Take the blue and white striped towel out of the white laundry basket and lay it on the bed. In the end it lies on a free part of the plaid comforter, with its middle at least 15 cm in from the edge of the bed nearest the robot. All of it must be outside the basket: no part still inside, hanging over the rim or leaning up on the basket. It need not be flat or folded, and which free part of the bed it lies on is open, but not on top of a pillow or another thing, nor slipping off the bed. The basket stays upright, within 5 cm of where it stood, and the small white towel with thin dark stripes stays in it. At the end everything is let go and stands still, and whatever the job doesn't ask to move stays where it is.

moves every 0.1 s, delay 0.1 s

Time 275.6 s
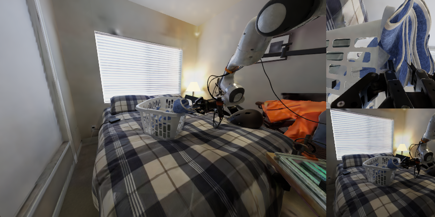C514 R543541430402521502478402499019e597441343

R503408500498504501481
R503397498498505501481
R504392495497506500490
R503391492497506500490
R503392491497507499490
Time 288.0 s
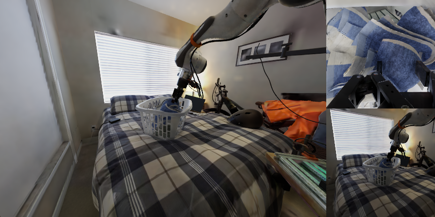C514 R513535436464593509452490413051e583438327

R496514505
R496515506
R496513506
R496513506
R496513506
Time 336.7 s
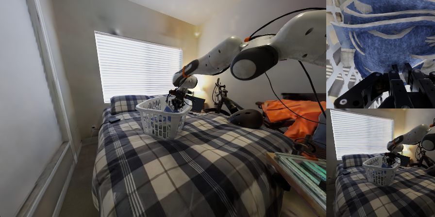C514 R522560472479597515424474560011e581475353

R494444487487502513490
R492442486487502514490
R492440485488504515490
R492439484490505514490
R492437482491507514490
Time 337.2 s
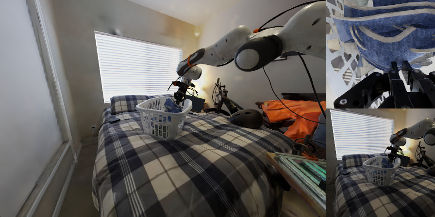C514 R525544470470595505430474566010e586467355

R492436478491508514490
R493435475491509514490
R495435474491509513490
R496435472491510513490
R495435472492510513490
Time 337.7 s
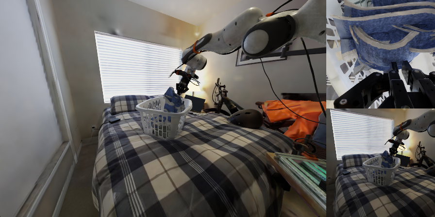C514 R525525467460592504441471575010e590456351

R495439472492509513490
R495442473493508512490
R495453477493506511490
R495462480494504509490
R494474484496502508490
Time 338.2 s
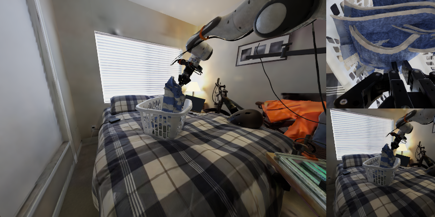C514 R526508462453588504452471583010e593445346

R493481487497501506490
R491484489497501506490
R491485491498500506490
R491484492498500505490
R492484492498500505490
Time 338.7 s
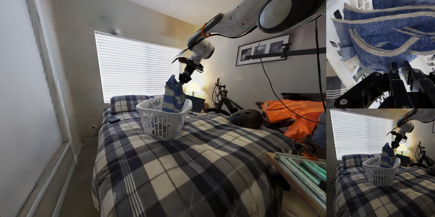C514 R526506460452587503454472584010e594443344

R493485493499500504490
R496489494499500503490
R498494496
R500498498
hold
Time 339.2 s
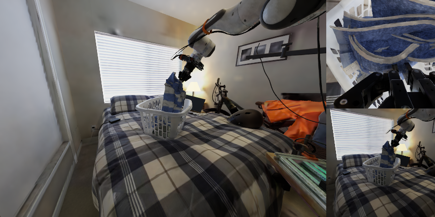C514 R524502458448585502455471584010e595441343

R500502501
R500502501
R500502501
R500502501
R500501502
R500501502
R500501502
R500501502
R500501502
R500501502
R500501502
R500501502
R500501502
R500501502
R500496501
R501492500
R502479497500502500490
R503466493500504500490
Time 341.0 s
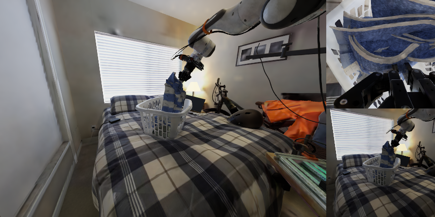C514 R524501458448585502455471585010e595440342

R506448488500506500490
R509435482500507500490
R510427477499507500490
R511425474499507500490
R513426472499508499490
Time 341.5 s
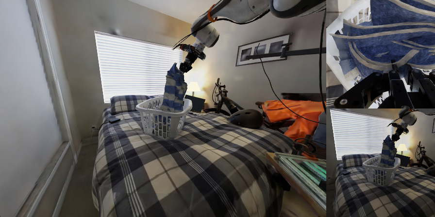C514 R525480455446584506463470588010e599434337

R514429471499508499490
R515430468499506499490
R515431467498505499490
R517432465498503500490
R518433464
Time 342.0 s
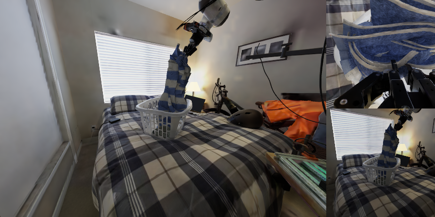C514 R529455445446584508469471591010e604427329

R519434462
R520435461499501499490
R519436459498500500490
R519437458
R518440456
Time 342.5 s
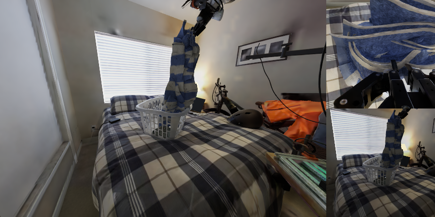C514 R535431430445583506469473591010e611422323

R518443454499501499490
R516448448
R515451444499500499490
R514457439499498499490
R513461436499497500490
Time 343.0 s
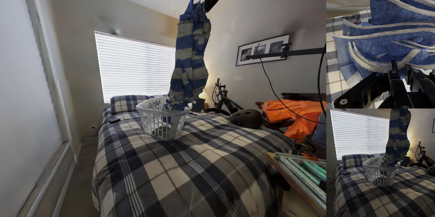C514 R540414414446584504468475591010e616418317

R513466433499497500490
R512472430498497500490
R512476427497497500490
R512479426497496500490
R512481429497496501490
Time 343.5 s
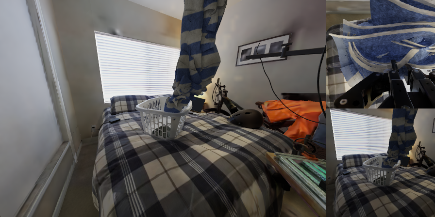C514 R544400387447585500463477590010e626414306

R511483432498496501490
R510486440498497500490
R509489447
R507492458499498500490
R506494466
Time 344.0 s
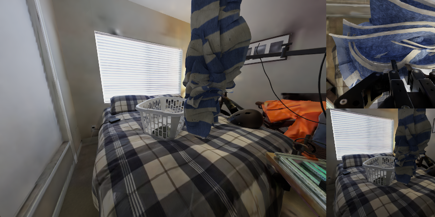C514 R547393366448585496459479589010e635413298

R504496477
R503498485
R501500493
hold
hold
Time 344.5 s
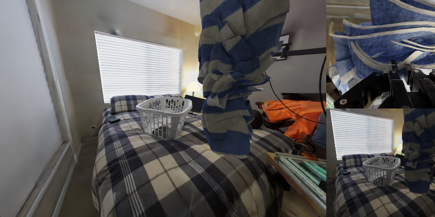C514 R549392358448585495458479588010e639413295

R499501502
R499499502
R498498502
R499497501
R499498501
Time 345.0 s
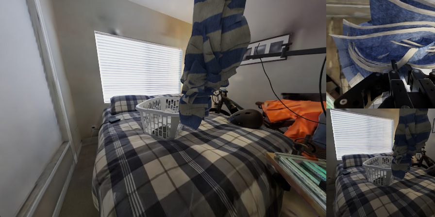C514 R549392358448585496458479589010e639413294

hold
hold
hold
hold
hold
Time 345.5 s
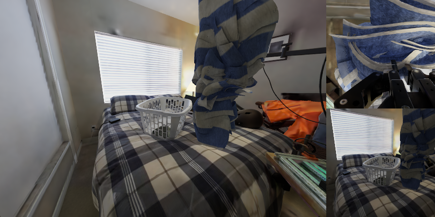C514 R549392358447585496459479589010e640413294

hold
hold
hold
hold
hold
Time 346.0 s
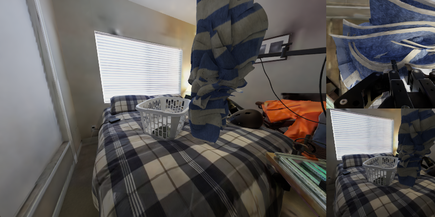C514 R549392358447585496459479589010e640413294

hold
hold
hold
hold
hold
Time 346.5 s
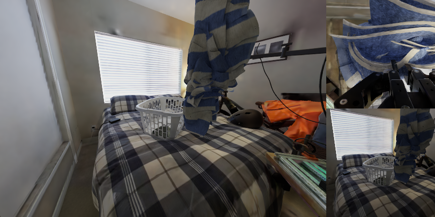C514 R549392358447585496459479589010e640413294

hold
hold
hold
hold
hold
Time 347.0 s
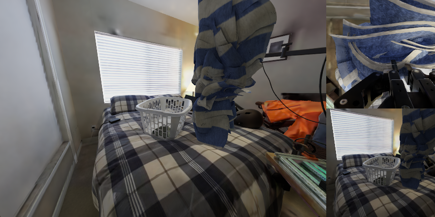C514 R549392358447585496459479589010e640413294

hold
hold
hold
hold
hold
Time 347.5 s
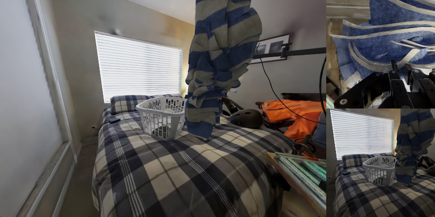C514 R548392358447585496459479589010e640413294

hold
hold
hold
hold
hold
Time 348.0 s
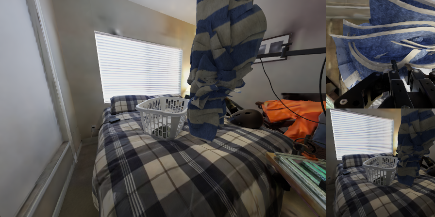C514 R548392358447585496459479589010e640413294

hold
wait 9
R501506500
R501513501
R502531502499499500490
R504548504
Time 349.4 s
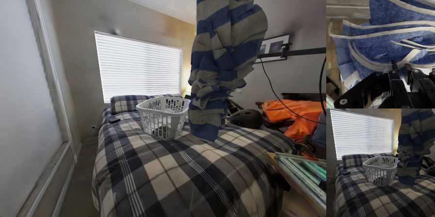C514 R548394358448585495459480589010e641413293

R506567505500498501490
R509580504501497501490
R513588504502497501490
R515592504502497501490
R519593508502497501490
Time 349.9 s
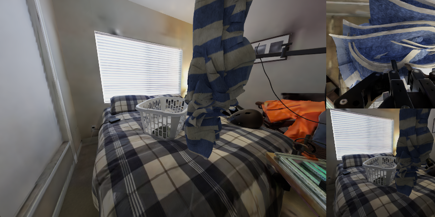C514 R549418364448585493457481588010e649415288

R522593512502497501490
R526591518501497501490
R528589523501496501490
R529586526501496501490
R529585526501496501490
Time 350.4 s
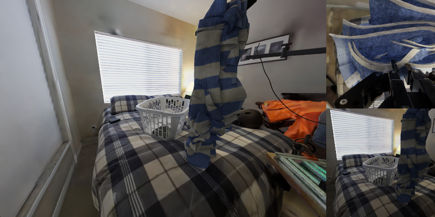C514 R555446373449585491455482587010e656417283

R528585526501496501490
R527585527501496500490
R526587528501496499490
R524588528500495499490
R523588528500495499490
